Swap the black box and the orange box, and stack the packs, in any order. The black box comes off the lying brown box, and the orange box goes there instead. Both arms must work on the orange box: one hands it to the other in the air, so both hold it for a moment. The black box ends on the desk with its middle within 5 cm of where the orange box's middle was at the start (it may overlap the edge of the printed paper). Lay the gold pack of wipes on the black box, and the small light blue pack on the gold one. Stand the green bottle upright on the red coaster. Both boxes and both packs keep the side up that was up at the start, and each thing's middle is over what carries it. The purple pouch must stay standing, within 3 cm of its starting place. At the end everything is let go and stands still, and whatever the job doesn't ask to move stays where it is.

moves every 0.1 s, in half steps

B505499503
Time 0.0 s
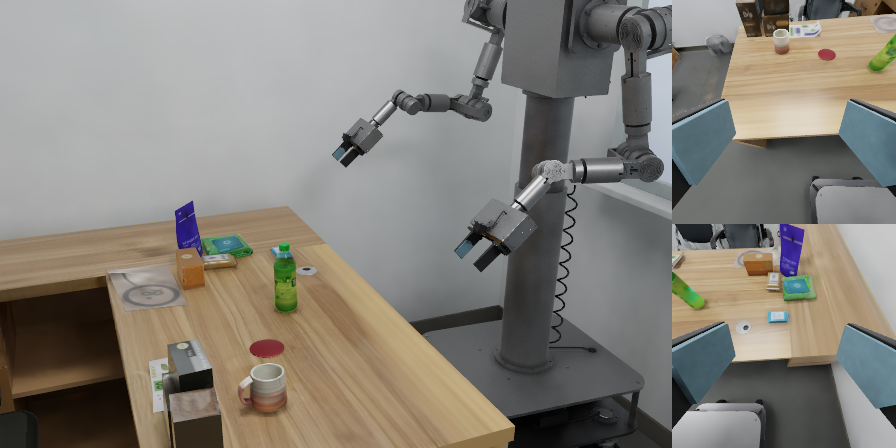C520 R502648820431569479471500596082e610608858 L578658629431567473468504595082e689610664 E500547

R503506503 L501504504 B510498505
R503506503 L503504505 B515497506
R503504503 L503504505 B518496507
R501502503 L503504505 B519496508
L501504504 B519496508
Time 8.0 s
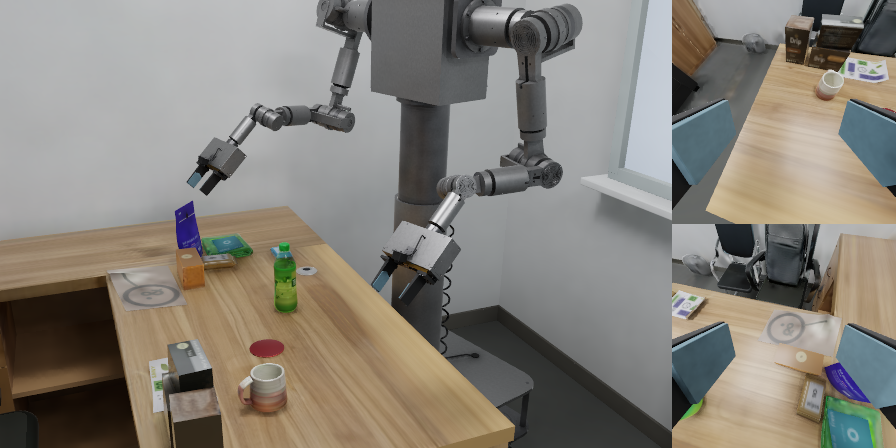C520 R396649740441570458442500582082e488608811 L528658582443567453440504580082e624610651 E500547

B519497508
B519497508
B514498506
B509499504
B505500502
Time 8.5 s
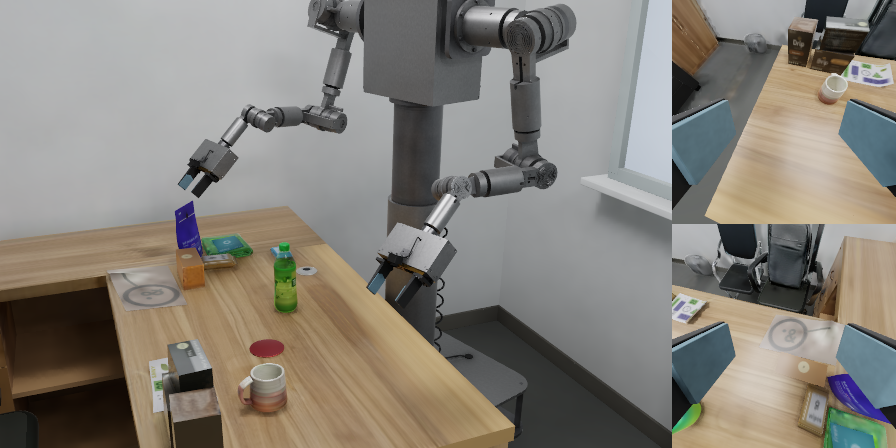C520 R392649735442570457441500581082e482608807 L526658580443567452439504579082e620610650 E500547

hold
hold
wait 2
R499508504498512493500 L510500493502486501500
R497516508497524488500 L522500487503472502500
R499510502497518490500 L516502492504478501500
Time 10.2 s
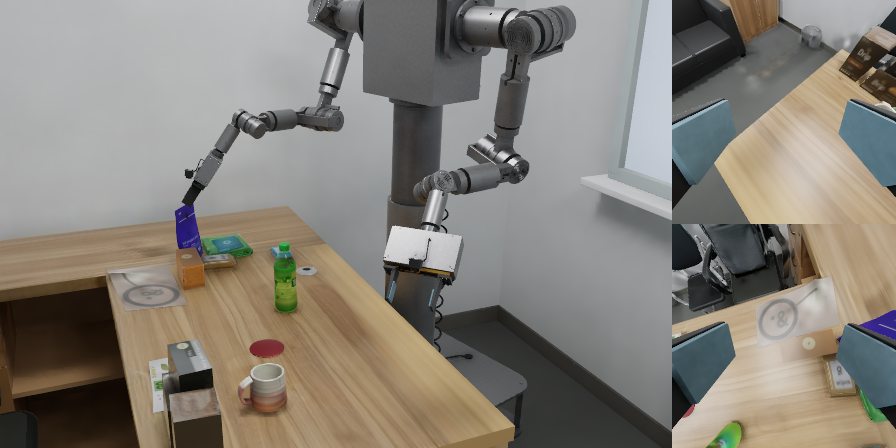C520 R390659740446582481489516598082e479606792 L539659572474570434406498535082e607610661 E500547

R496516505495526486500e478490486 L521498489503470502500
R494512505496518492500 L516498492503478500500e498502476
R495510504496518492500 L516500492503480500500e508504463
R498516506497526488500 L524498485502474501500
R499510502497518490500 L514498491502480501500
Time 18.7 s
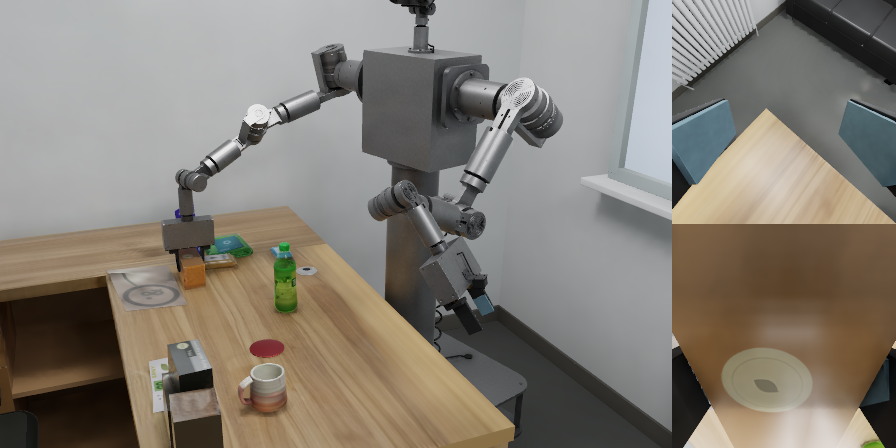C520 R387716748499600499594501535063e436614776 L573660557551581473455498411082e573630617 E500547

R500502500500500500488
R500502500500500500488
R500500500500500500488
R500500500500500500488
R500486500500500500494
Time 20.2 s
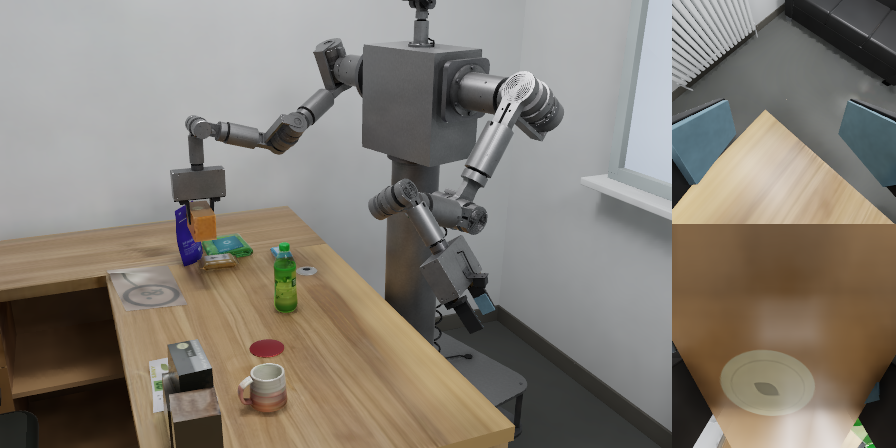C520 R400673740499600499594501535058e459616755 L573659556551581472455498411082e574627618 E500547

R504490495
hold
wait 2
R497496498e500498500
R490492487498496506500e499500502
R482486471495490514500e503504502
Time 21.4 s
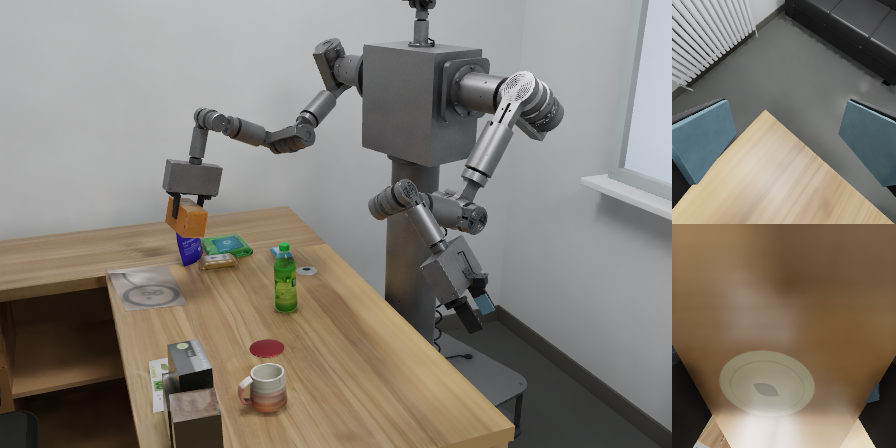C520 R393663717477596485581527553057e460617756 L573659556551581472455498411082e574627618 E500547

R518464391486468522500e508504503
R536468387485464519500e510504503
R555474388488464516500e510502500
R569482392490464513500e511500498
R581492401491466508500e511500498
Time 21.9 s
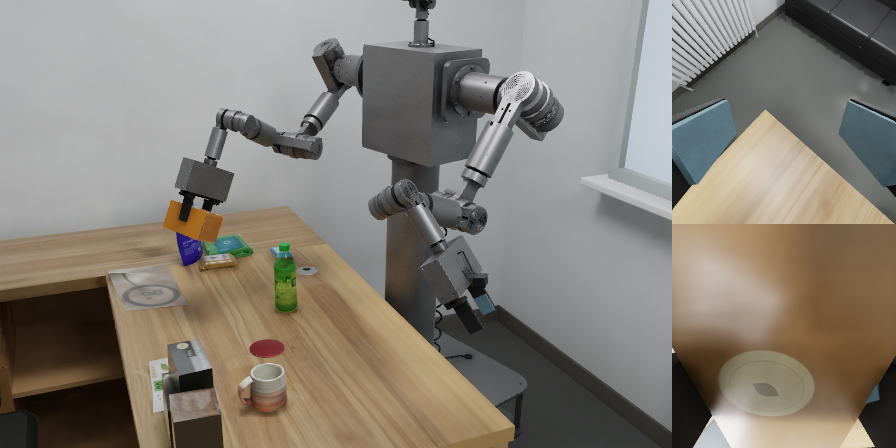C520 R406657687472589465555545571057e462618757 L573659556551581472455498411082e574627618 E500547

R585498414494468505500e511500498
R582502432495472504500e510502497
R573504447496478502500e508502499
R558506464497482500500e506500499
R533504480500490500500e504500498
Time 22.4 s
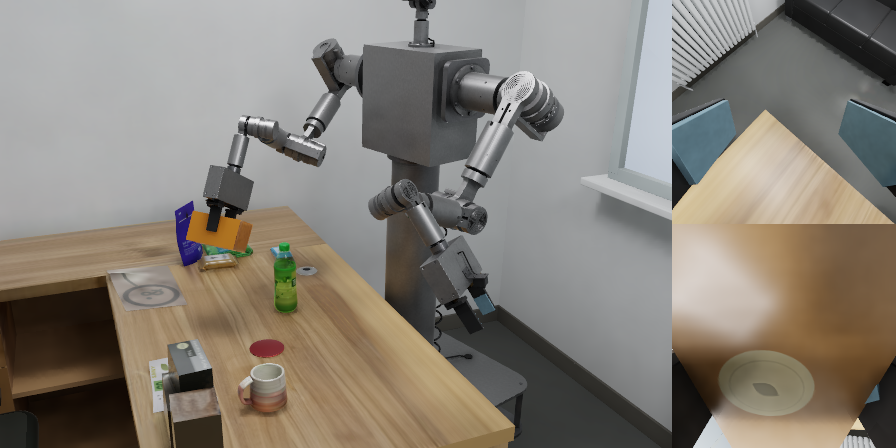C520 R425658672479587456538549579057e465619756 L573659556551581472455498411082e574627618 E500547

R510502493e503498500
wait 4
B501499494
B501498489
B501498483
B501497482
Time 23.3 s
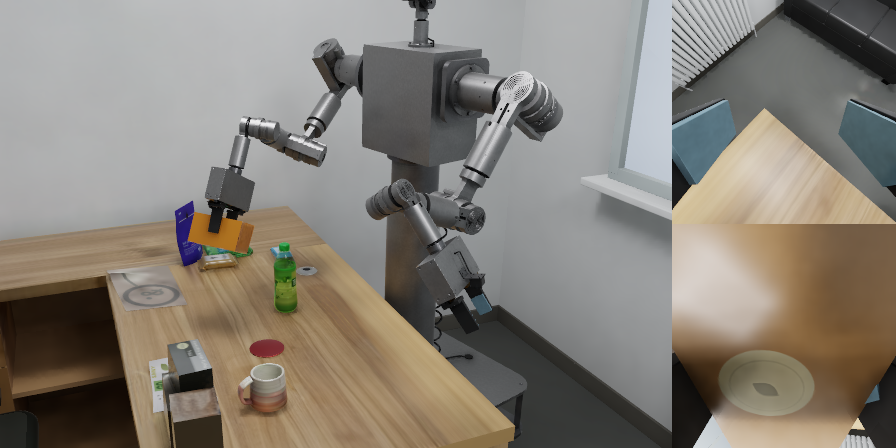C520 R425659673479588457538548579057e465619757 L570659556551581471454498411082e573627617 E500547

B500496480
B500496480
B500496480
B501496479
B501496479
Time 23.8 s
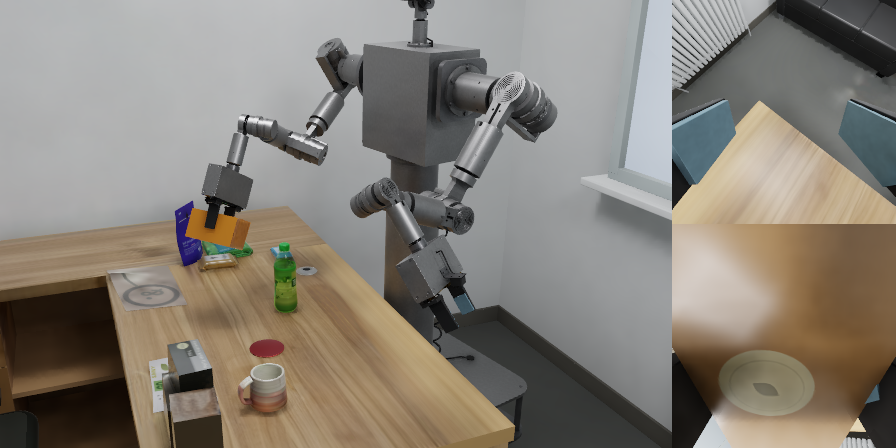C520 R421659681477588458542548577057e466619763 L561659557550581469450498414082e566627618 E500547

B501496479
B501496479
B501496480
B501496480
B501496480
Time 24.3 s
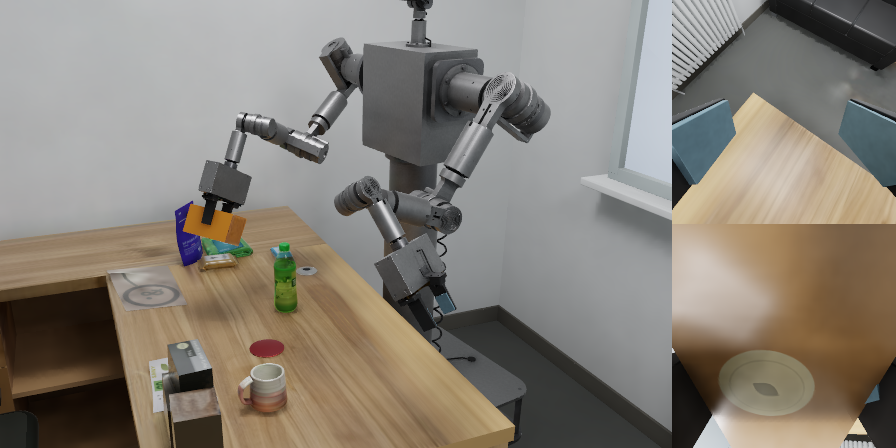C520 R419659688475588459546548575057e467619768 L552659557548581467446498416082e560627618 E500547

B501496480
B501496479
B501496479
B500496479
B500496479
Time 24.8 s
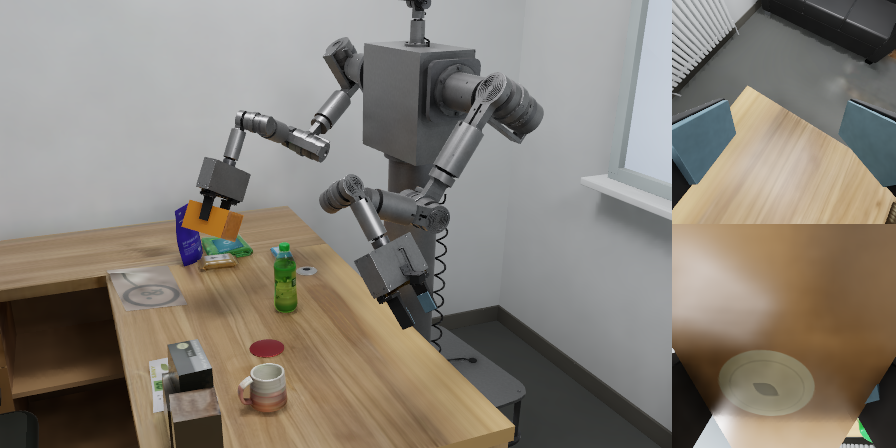C520 R415659697473588460550548572057e468619774 L541659559546581464441498419082e553627619 E500547

B501496480
B501496480
B501496480
B501496479
B501496479
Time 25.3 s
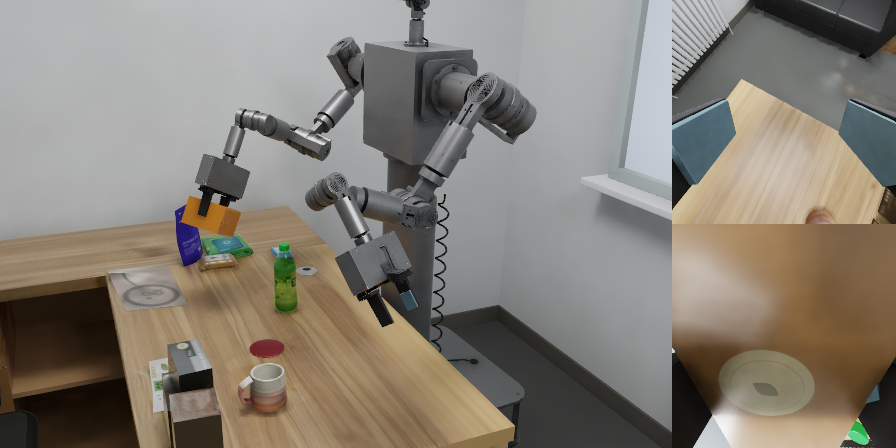C520 R413659705471588462553548570057e469619779 L532659561544581462437498422082e547627621 E500547

B501496479
B501496479
B501496480
B501496480
B501497480
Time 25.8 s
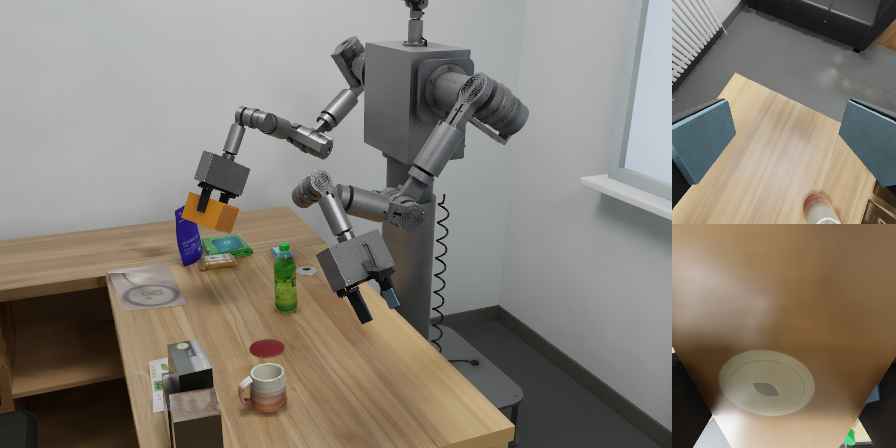C520 R411659713469588463557548567057e471619785 L523659564542581460433498426082e540627623 E500547

B500497479
B500496479
B501496479
B501496479
B501496480
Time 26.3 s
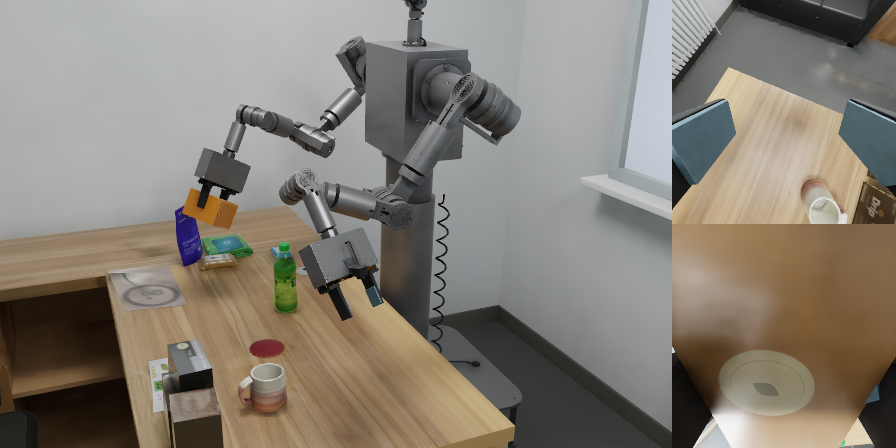C520 R410659722467588465560548564057e473619790 L513659566540581458430498429082e534627624 E500547

B501496480
B501496480
B501496479
B501496479
B501496479
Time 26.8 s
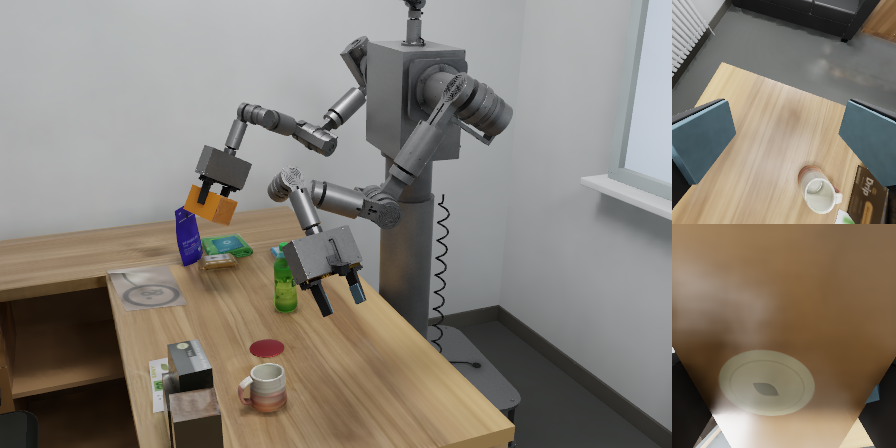C520 R408659730465588466563548561057e475619795 L504659570538581456426498433082e528627627 E500547

B501497479
B501497480
B501497480
B501496480
B501496479
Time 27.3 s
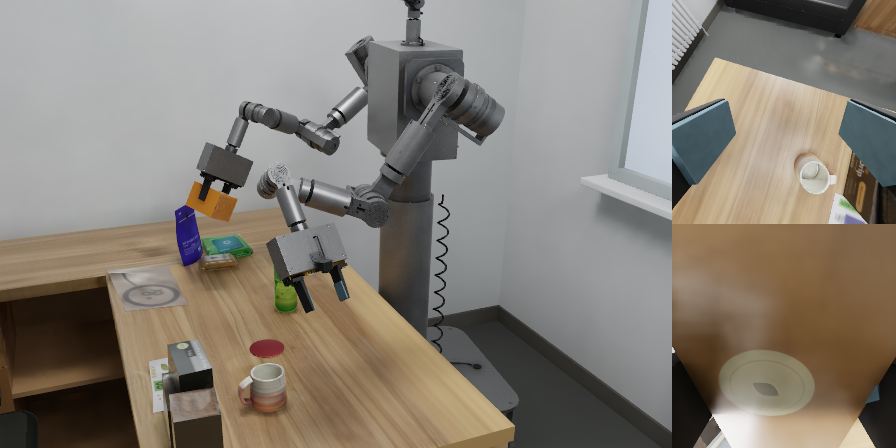C520 R408659738464588468566548558057e478619800 L496659574536581454423498436082e522627629 E500547

B501496479
B500496479
B500496479
B500496480
B500496480
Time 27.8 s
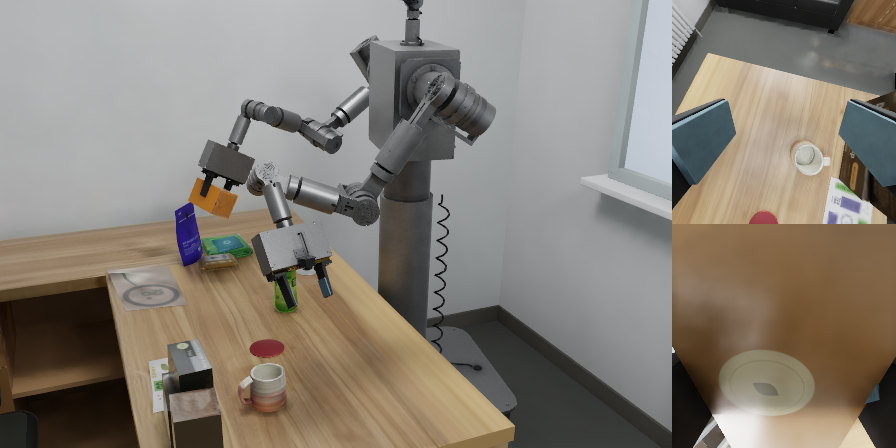C520 R407659747462588470569548554057e480619805 L487659578533581452420498440082e516627632 E500547

B500496480
B500497479
B500497479
B500496479
B500496480
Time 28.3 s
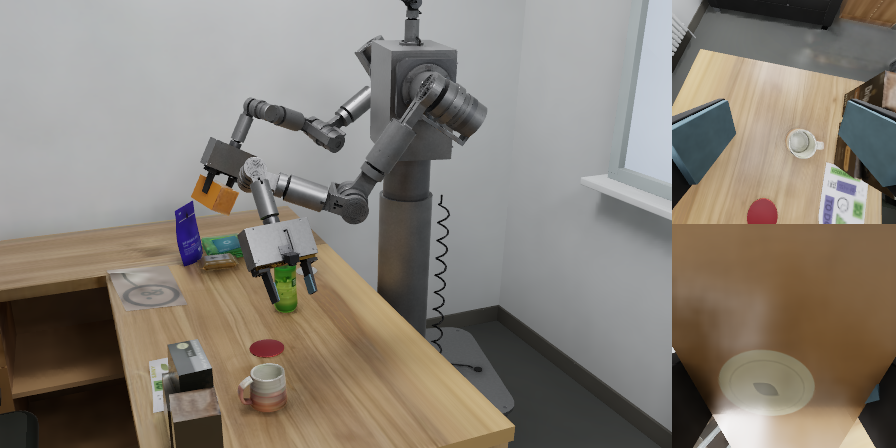C520 R407659755460588472571548551057e483619810 L478659583531581450417498444082e510627635 E500547

B500496480
B500496480
B499496479
B499496479
B499496479
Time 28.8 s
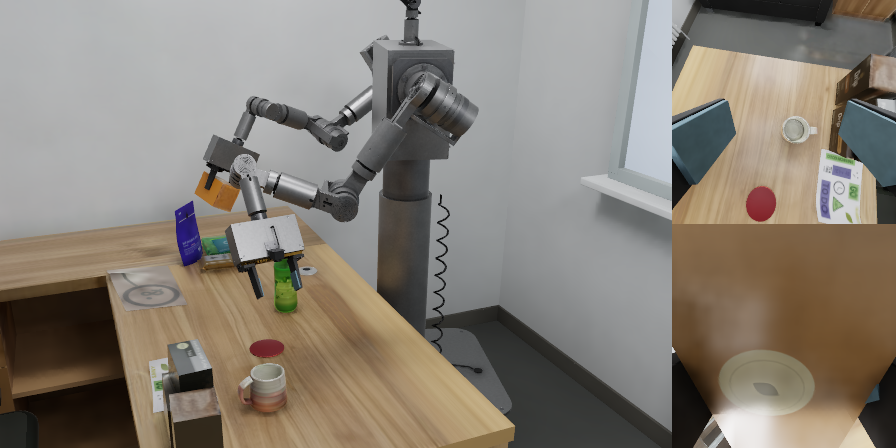C520 R408659764459588474574548547057e486619814 L470659588529581449414498449082e504627639 E500547

B499496479
B499496480
B499496480
B500496480
B500496479
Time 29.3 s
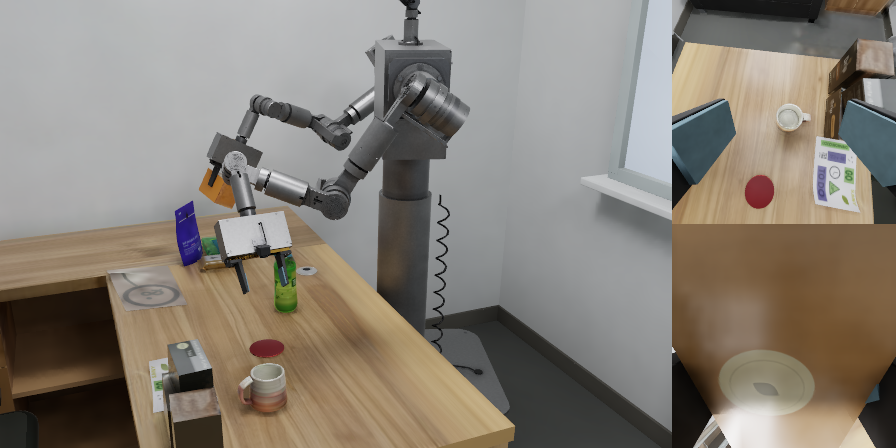C520 R409659772458588476576548543057e490619819 L462659593526581448412498453082e499627642 E500547

B500496479
B499496479
B499496479
B499496480
B499496480
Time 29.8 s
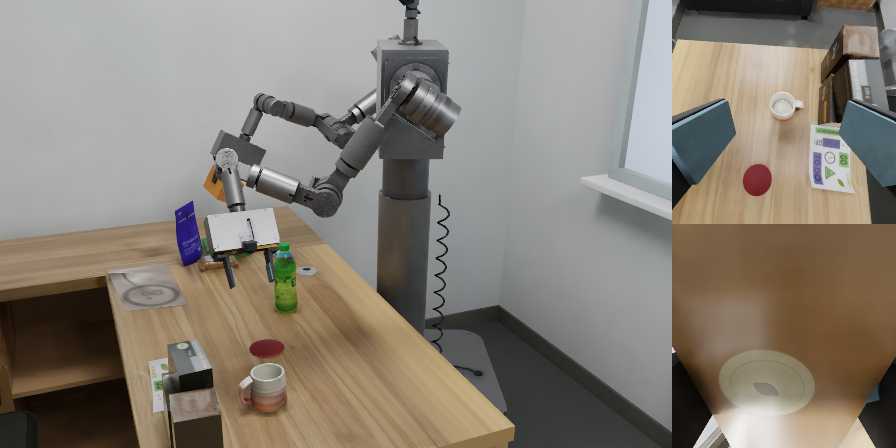C520 R410659781457588478578548539057e493619823 L454659599523581446409498458082e494627647 E500547

B499496480
B499496479
B500496479
B500496479
B500496479
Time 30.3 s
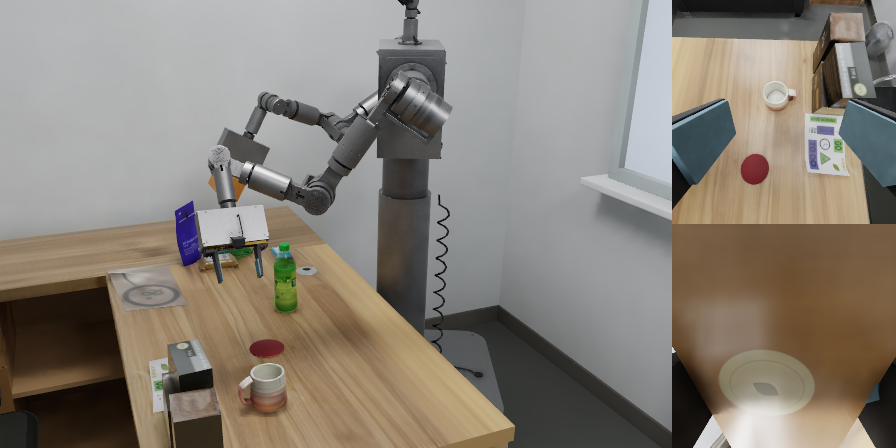C520 R412659788456588480580548536057e497619827 L448659605521581445408498462082e489627650 E500547

B499496480
B499496480
B499496480
B499496480
B499496479
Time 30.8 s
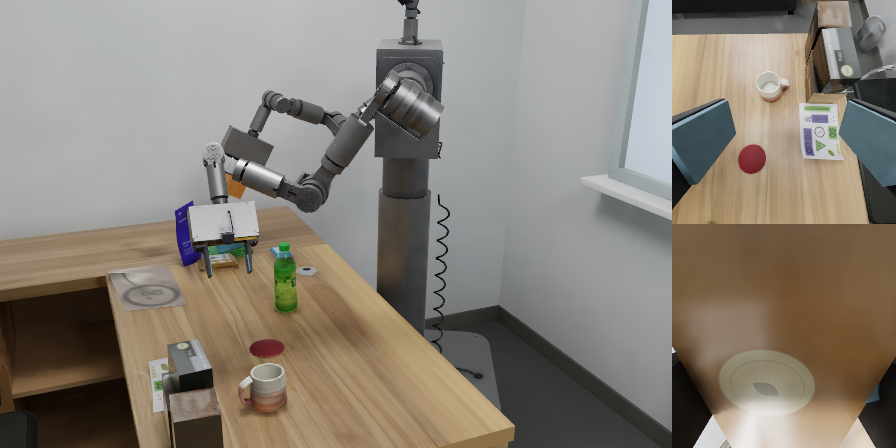C520 R415659797455588483582548531057e501619831 L440659612518581444406498467082e484627655 E500547

B500496479
B500496479
B500496479
B499496480
B499496480
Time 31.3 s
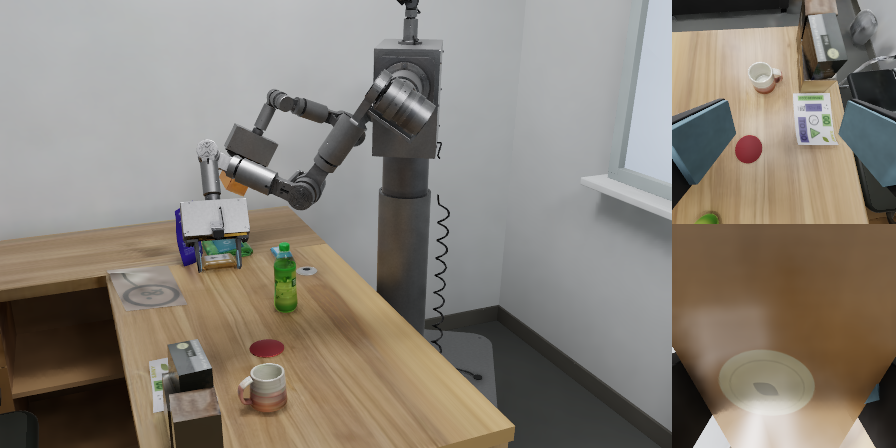C520 R417659805454588485583548527057e506619834 L433659619515581443404498472082e479627660 E500547

B499496480
B500496479
B500496479
B500496479
B499496479
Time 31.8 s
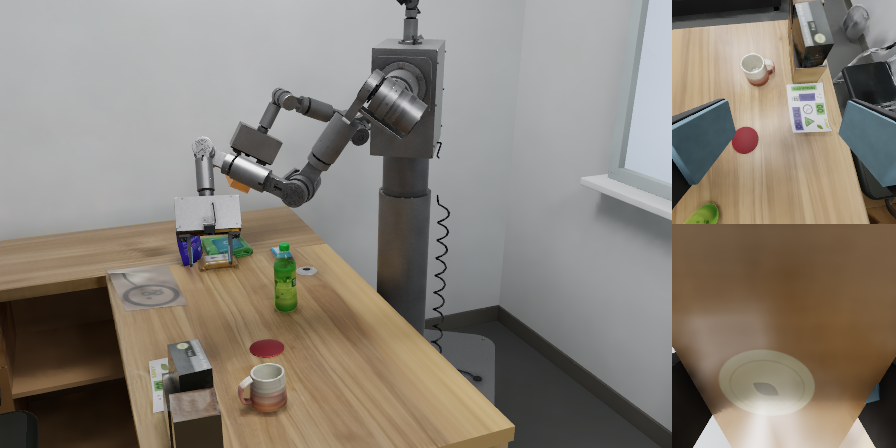C520 R420659813453588487584548523057e510619838 L427659626512581443403498477082e475627665 E500547

B499496480
B499495480
B500495480
B500495479
B500496479
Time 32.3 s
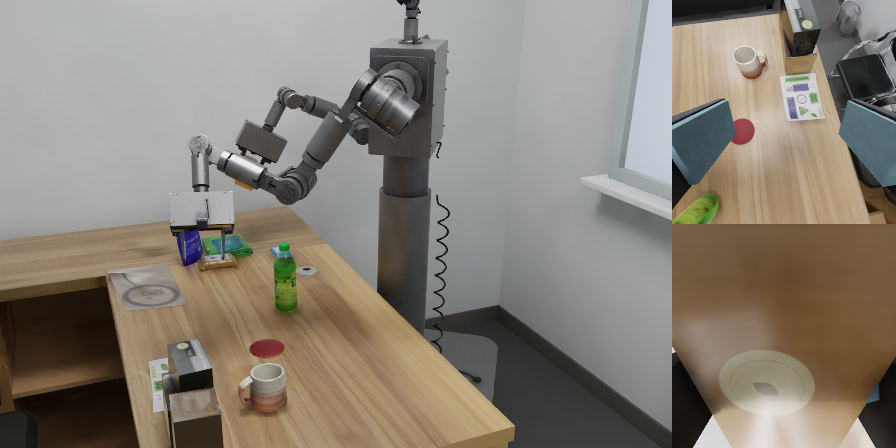C520 R424659821453588490586548519057e515619841 L421659634509581442402498481082e471627670 E500547

B500496479
B499497485
B499498491
hold
hold
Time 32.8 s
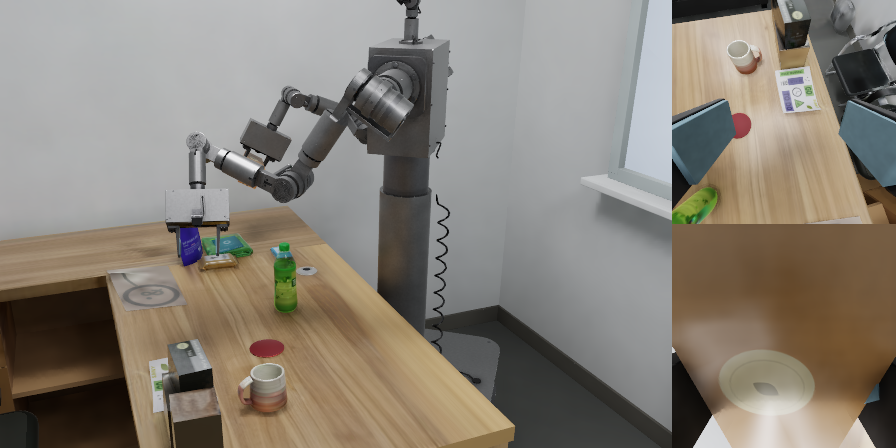C520 R426659826452588491586548516057e518619843 L418659639507581442401498485082e469627673 E500547

hold
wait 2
L495504485497498499500e497498490
L487520439497498497500e492496461
L483538378496496493500e489492424
L490548327495492491500e488484395
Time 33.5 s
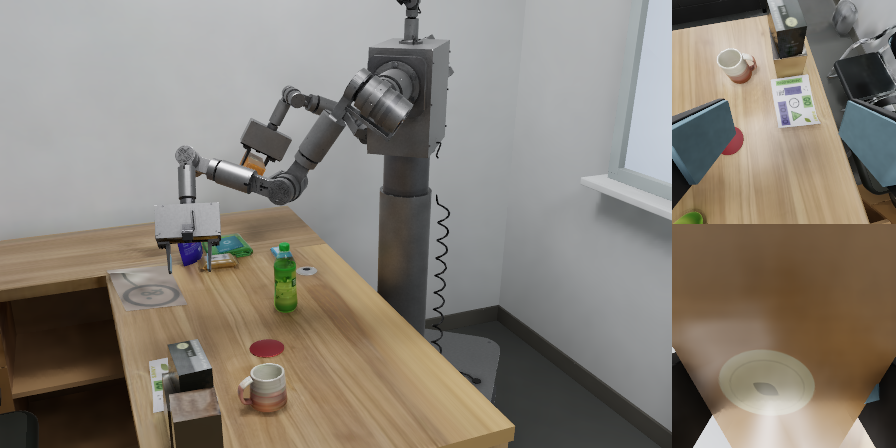C520 R427659826452588492586548515057e518619843 L414666622511580441401501483082e467625663 E500547

L507548295498486492500e493474377
L527540280501480497500e496464369
L546526286503476501500e505456375
L554512311504476505500e508454393
L550500354504480507500e510460419
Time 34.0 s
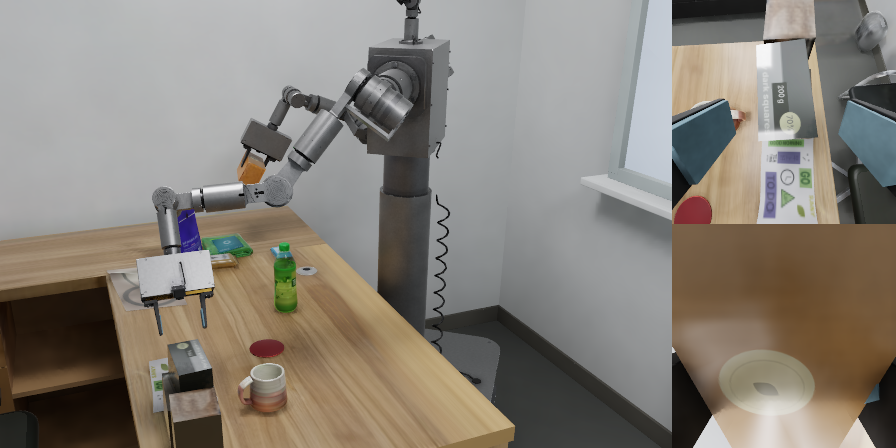C520 R427659826452588492586548515057e518619843 L422674571520582446406501466082e467617634 E500547

L536496413502486506500e508474451
L515496468501494502500e504490480
L503498495
hold
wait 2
L499512498
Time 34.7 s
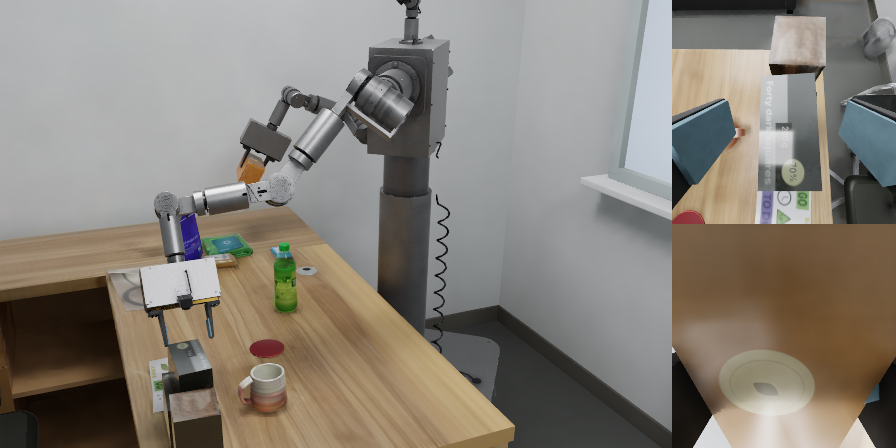C520 R426659826452588491586548516057e518619843 L427674563522582448408500462082e468614628 E500547

L499524498
L499526498501500497500
L499526498
L499524498501498497500
L500524500
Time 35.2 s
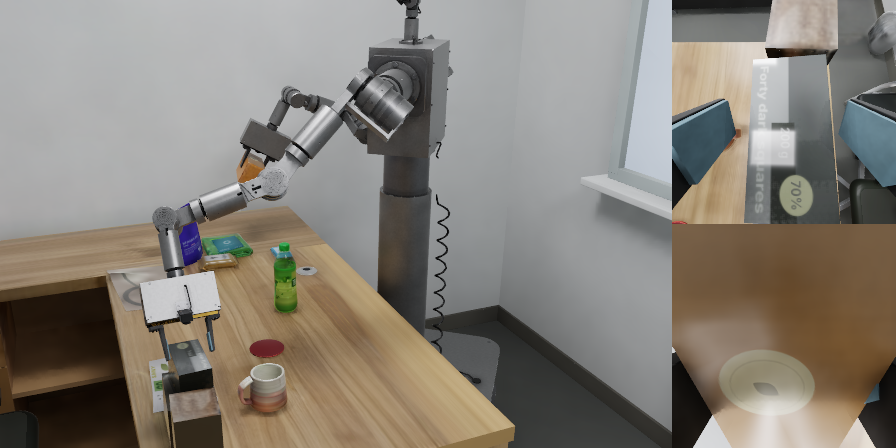C520 R426659826452588491586548516057e518619843 L427683562523583449408502461082e464610629 E500547

L498522501
L499524498
L499524498498500501500
L499522498e492492507
L501526497498500501500
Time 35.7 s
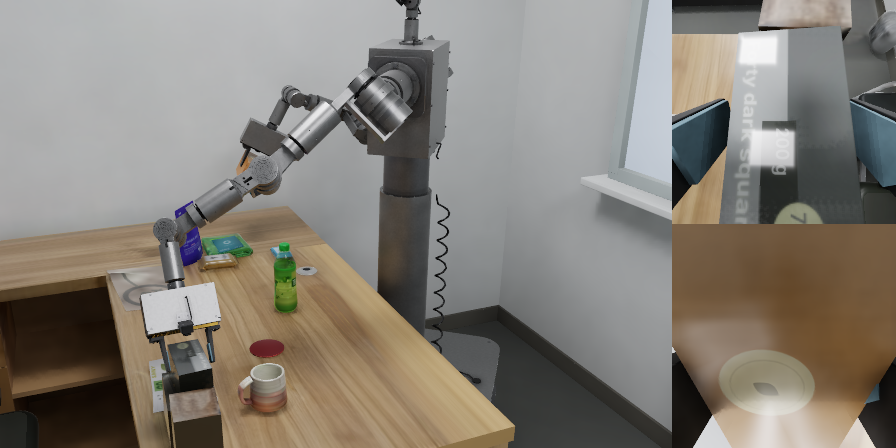C520 R426658826452587492586548516057e517619843 L426688562523582448408501461082e460605630 E500547

L499524496
L502512499500500500494
L500506500501500502494
R502496499 L500502500501500502487
R502496499 L501502502500500500487
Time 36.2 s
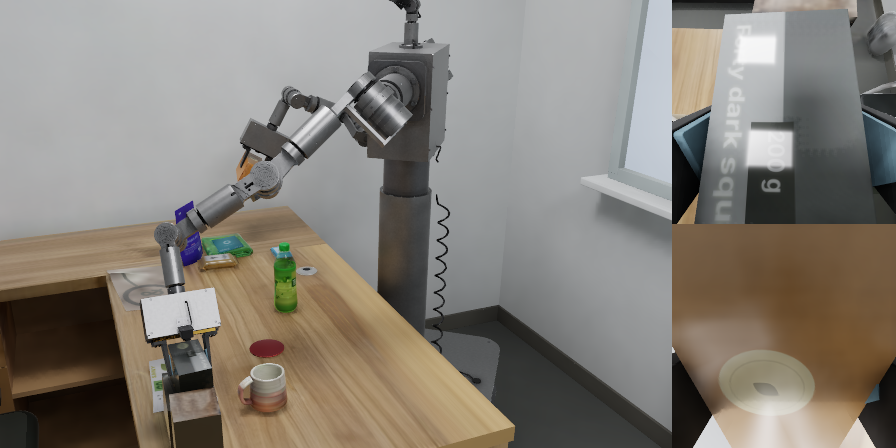C520 R426659826452587492586549516057e517621843 L426691561522582448408499460069e460607630 E500547

R500496500 L501502502500500500487e496488501
L500502500500500500487e494486500
L501502502500500500487
L500500500500500500487
L500502500500500500494
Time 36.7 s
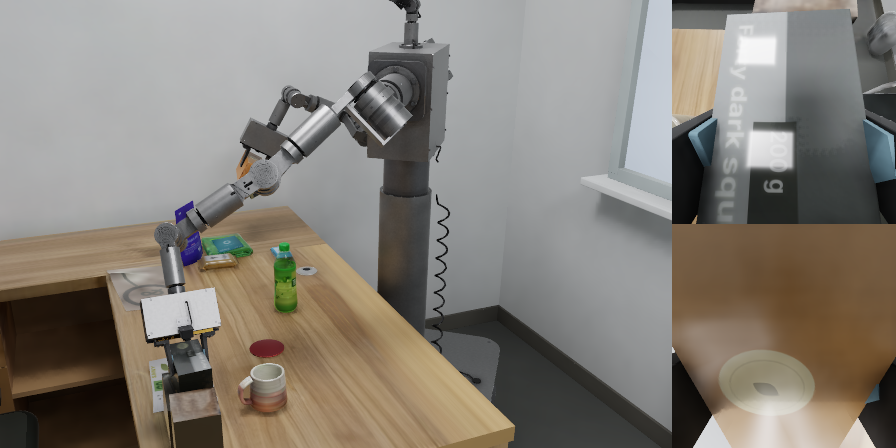C520 R426658826452587492586549516057e517620843 L426691561522582448408499461062e460607631 E500547

L500502500500500500494
L500486500500500500494
L500474500500500500504
L496444516
Re515474500 L484438536502502499500e536516501
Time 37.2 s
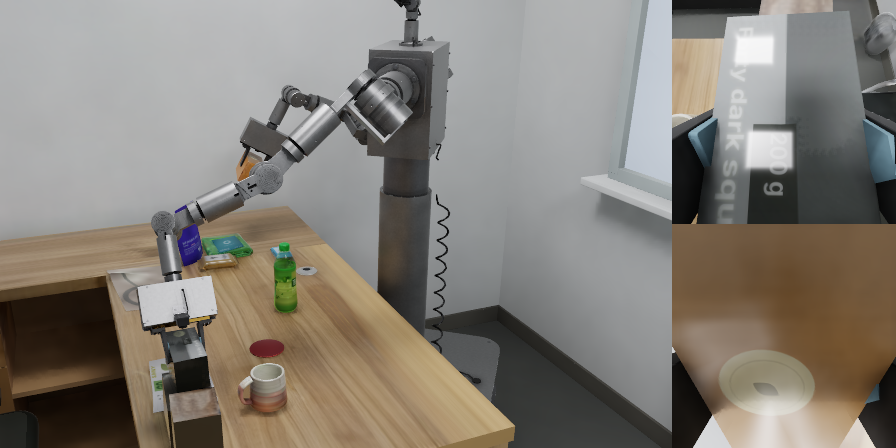C520 R426658825452587491586549516057e517619843 L425684564522583448408501462062e462609632 E500547

Re515476500 L508454520501496502500e534502489
Re512480498 L501442525e527506500
L494430548
R499508498 L484430562
R499510498 L483430562
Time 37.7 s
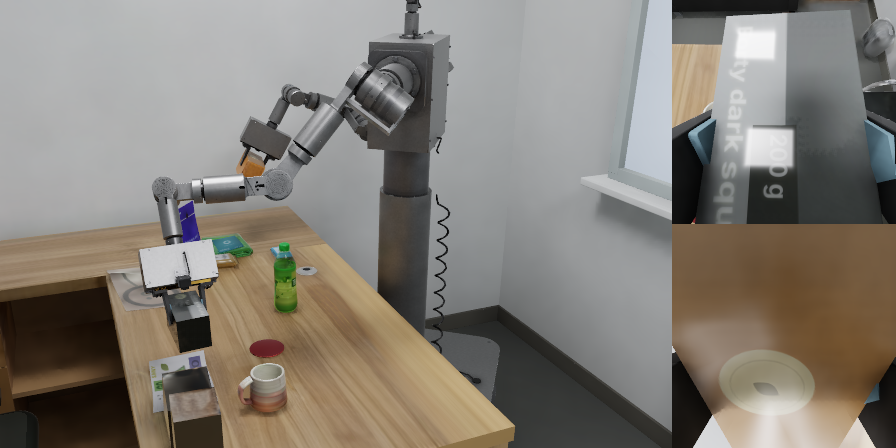C520 R426657825452587491586549516057e518616843 L424667576523582448408500461062e467613634 E500547

R500508500 L490460535
R500504500 L494490508
hold
hold
hold
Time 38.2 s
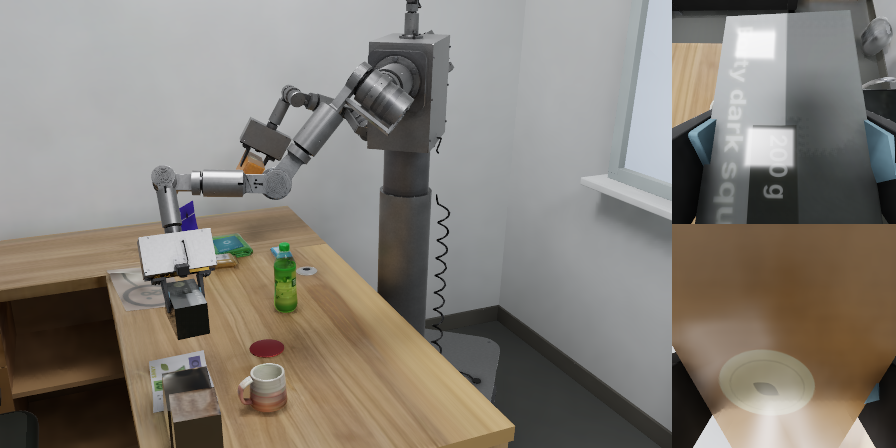C520 R426658825452587491586549515057e519616843 L423664579522582448408500461062e466613637 E500547

hold
L491504505500504500500e501502504
L466514519500520500500e499504511
L435526541503542497500e498508520
L407540571505560494500e494508527
L385552603504574492500e492510536
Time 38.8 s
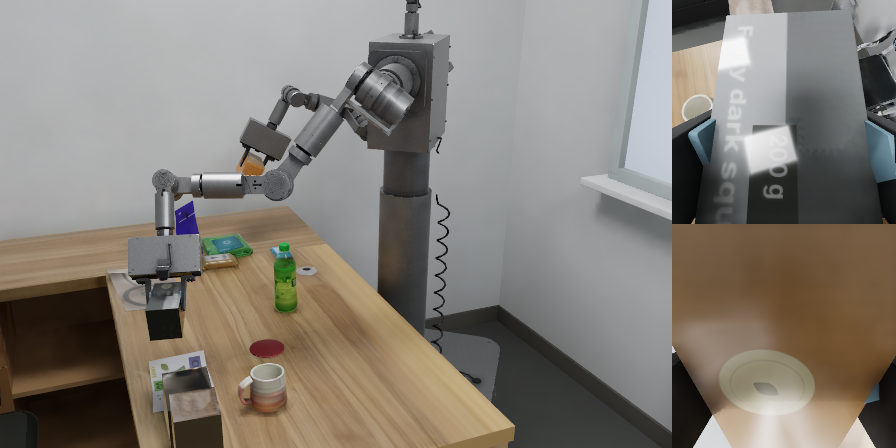C520 R426658825452587491586549515057e519616843 L406671590505583444400503496062e465615641 E500547

L375564637503588491500e493512544
L374570675506598492500e494516550
L385574716506606492500e496516556
L403574750505610494500e498516561
L431570772505610496500e499514565
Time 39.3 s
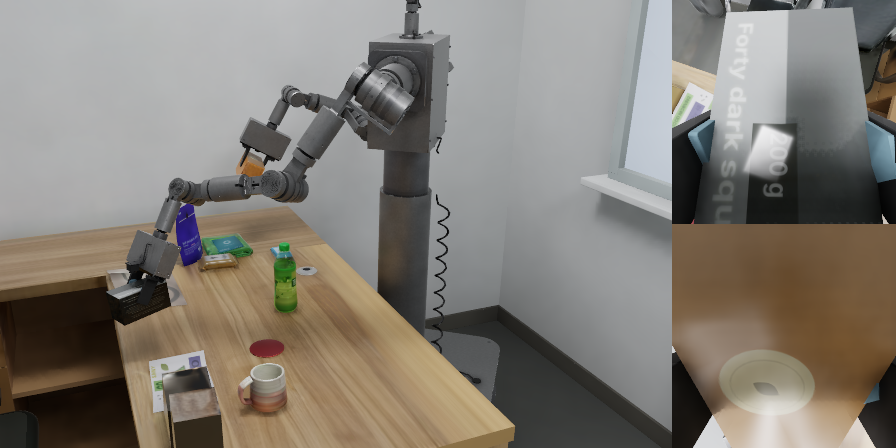C520 R426658825452587491586549515057e519616843 L376690645462586466442506581062e464619655 E500547

L463564786506608498500e500510567
L495552788504604501500e504508566
L525538777506596505500e505508563
L544526752509586508500e509508556
L557518717507574508500e509504550
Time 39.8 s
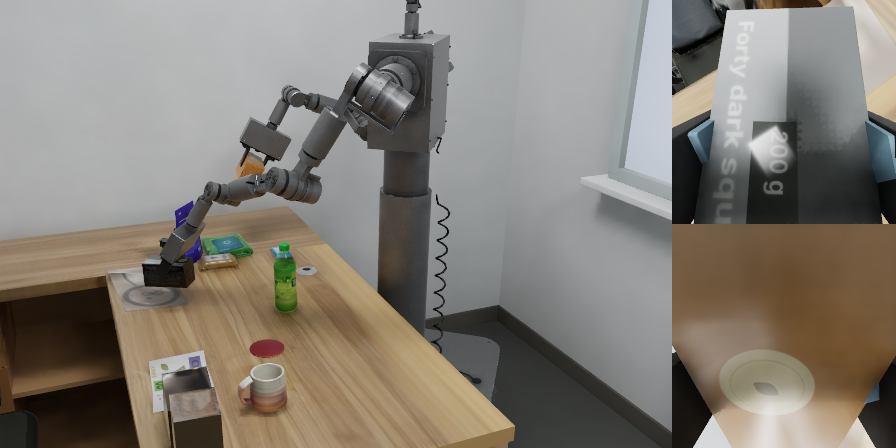C520 R426658825452587491586549515057e519616843 L379702717448585514527501596062e465622670 E500547

L560508674506560506500e507502542
L550502627506544506500e505500530
L531500572504524505500e503500518
L512500526501508502500e500498508
L501498504
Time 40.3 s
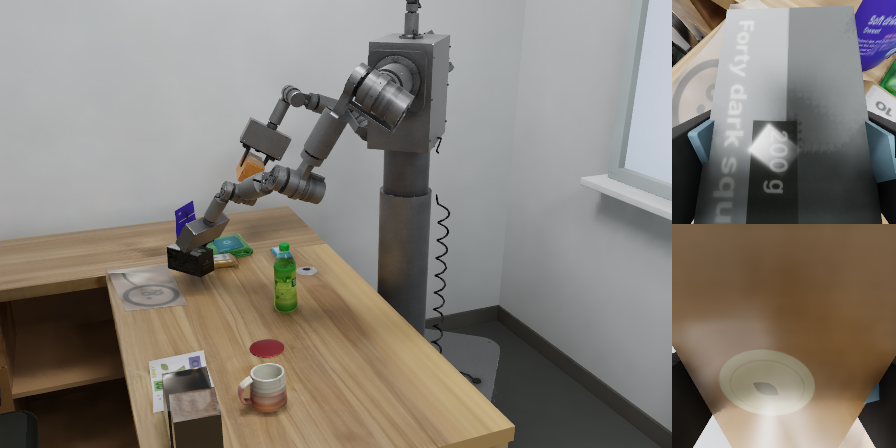C520 R426658825452587491586549515057e519616843 L387703740451582530553500585062e466623677 E500547

hold
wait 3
L501510502
L501524502
L501528502
L501526502
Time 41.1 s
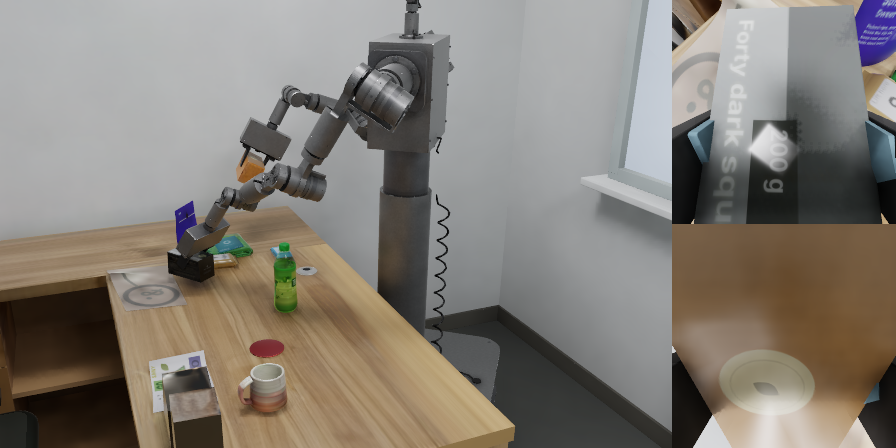C520 R426658825452587491586549515057e519616843 L387707740451582530553500585062e467622679 E500547

L501526502
L501526502
L501526502
L501520502
L501512502
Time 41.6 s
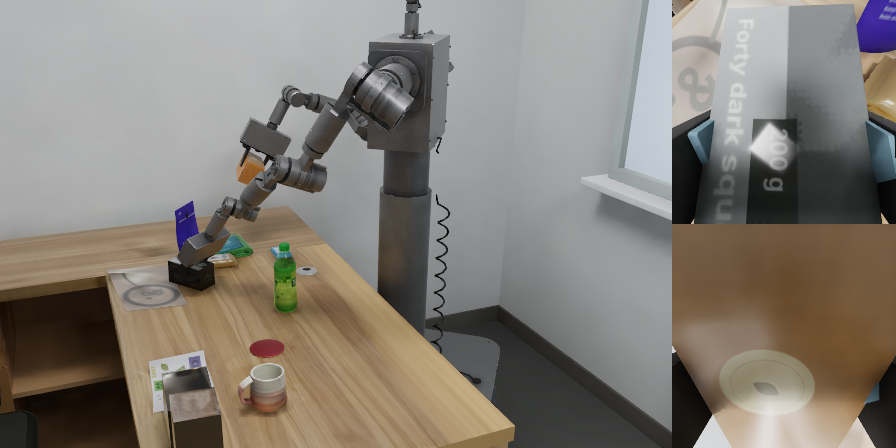C520 R426658825452587491586549515057e519616843 L387714740451582530553500585062e467619689 E500547

L501508502e494482529
L499502503499502498520e497490516
L498500501497502499520
L501502502502498499510
hold
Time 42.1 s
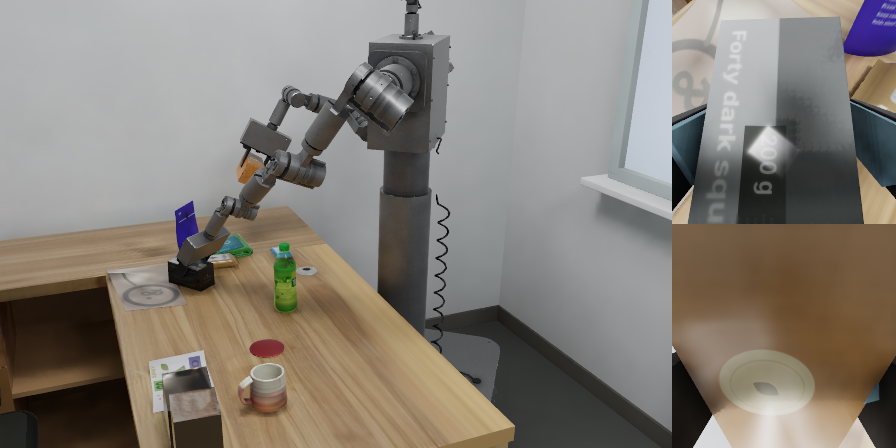C520 R427658825452587491586548515057e519616843 L387714742451582531553499585081e466617691 E500547

hold
hold
L505458496
L512416492
L530398474e513550368
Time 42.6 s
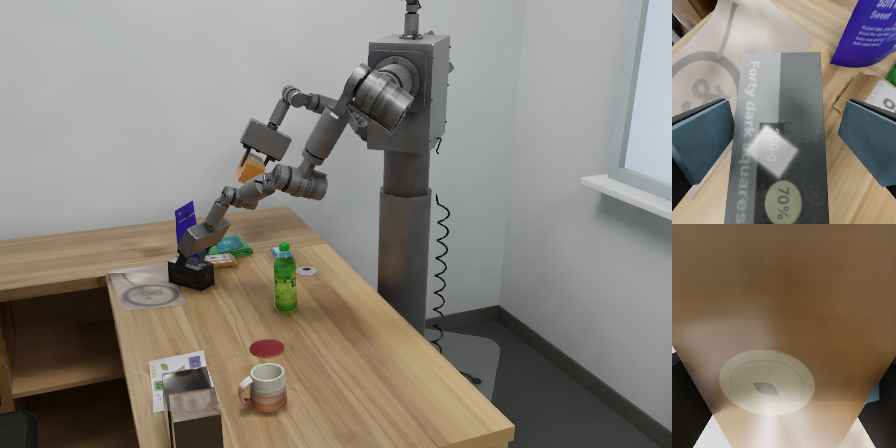C520 R427658825452587491586549515057e519616843 L389704741452582530553499585081e468624679 E500547

L542398468e513532389
L548414466
L548420466
L550420465
L550420465
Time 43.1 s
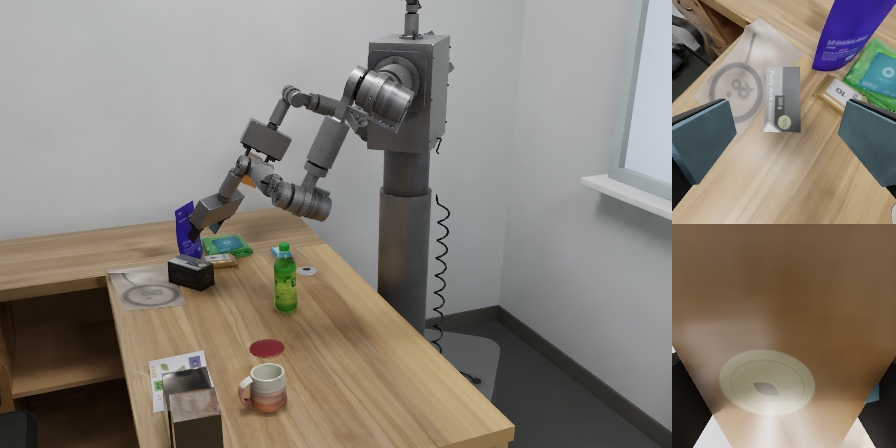C520 R427658825452587491586549515057e519616843 L400682733452582531553500585081e470628658 E500547

L527454479
L506488494
hold
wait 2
L502496514499506504500e501502504
L514490558502524512500e505508522
